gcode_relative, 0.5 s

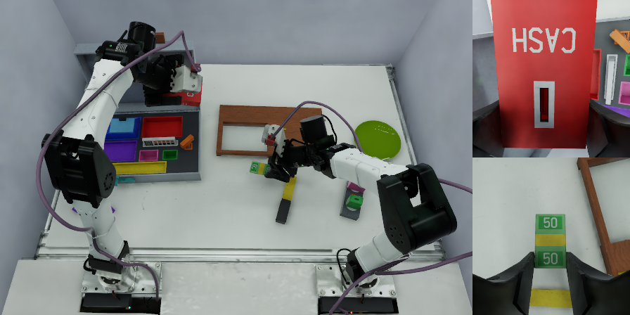R 291 -85 101, 19 79 -59, 97 -26 -3, 35. L 458 198 246, 37 -42 -83, -90 4 -43, 72. Camera -166 6 976, 49 0 -87, 1 -100 0

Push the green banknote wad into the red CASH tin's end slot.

T1 G91 G1 X-66.3 Y32.6 Z9.5 A3.6 B-1.2 C-6.3 S21.7
T2 G91 G1 X-37.3 Y9.3 Z-9.2 A-1.4 B4.0 C-4.0 S58.7
